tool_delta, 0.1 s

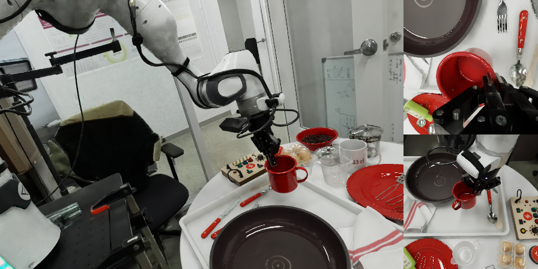R 114 392 654, 8 99 -15, -37 17 91, 8. Camera 551, -10 35 93, 96 27 0

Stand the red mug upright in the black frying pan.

R504498501501502497492
